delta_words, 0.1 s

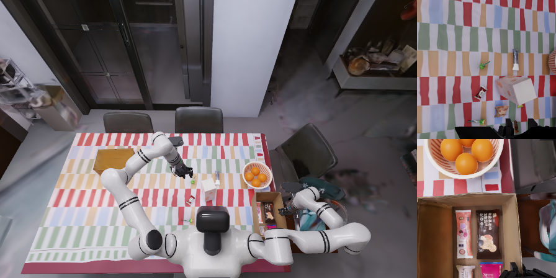R 422 1204 306, -3 100 2, 100 3 0, 4. L -94 1016 444, 25 97 0, 97 -25 0, 30. Camera 1373, 1 84 55, 100 -1 0

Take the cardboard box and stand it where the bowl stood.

R left 3 down 11 away 3 tipaway 0 close 4 L close 1
